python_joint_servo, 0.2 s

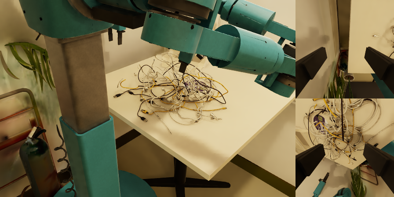R joints 159 -75 11 116 61 -84 -14, 395 -112 219, 18 34 -92, -91 -29 -29, 72. L joints -117 -87 105 -107 -13 134 -22, 458 424 164, -3 0 -100, 0 -100 0, 72. Camera -332 -653 616, 59 61 -53, 72 -69 0
right.servo_j([2.778, -1.301, 0.189, 2.025, 1.064, -1.463, -0.241])
right.gripper.move(0.072)
left.servo_j([-2.050, -1.525, 1.840, -1.873, -0.231, 2.346, -0.384])
left.gripper.move(0.072)

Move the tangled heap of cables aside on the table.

right.servo_j([2.772, -1.302, 0.180, 2.018, 1.052, -1.451, -0.245])
right.gripper.move(0.054)
left.servo_j([-2.050, -1.529, 1.841, -1.870, -0.230, 2.344, -0.387])
